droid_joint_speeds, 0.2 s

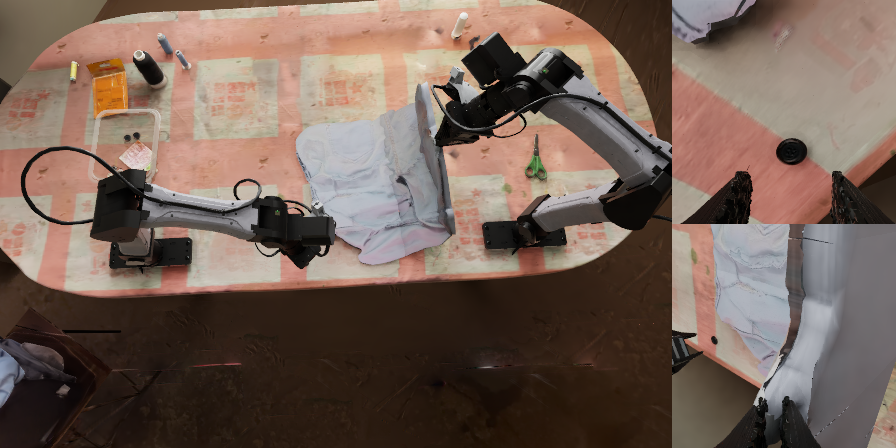R joints 41 78 80 -74 -26 37, 159 -220 238, -8 52 -85, 12 -84 -52, 9. L joints -93 109 78 -49 2 -45, -25 80 60, -5 -16 -99, -74 -65 14, 37. Camera -209 4 1010, 25 0 -97, -5 -100 -1

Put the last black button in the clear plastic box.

[-0.01, -0.03, -0.01, 0.05, 0.02, 0.00, 1.00, -0.10, 0.07, 0.10, -0.12, -0.03, 0.09, 0.60]
